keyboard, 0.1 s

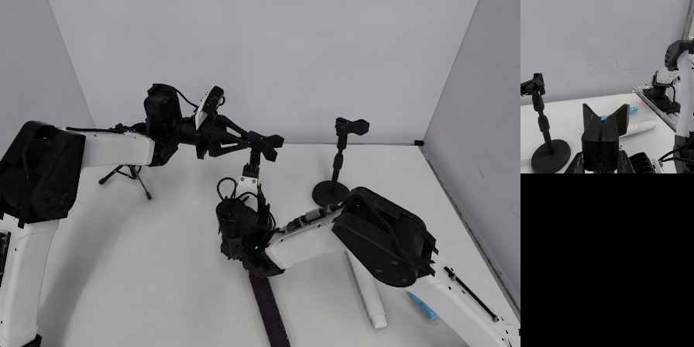R -11 555 593, 20 4 98, -98 -4 20, 24. L -32 411 590, 97 0 -25, -25 0 -97, 27. Camera 680, 0 65 76, 100 -1 0

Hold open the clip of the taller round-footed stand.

R> x24 L> d1 f9 s1 k1 x27
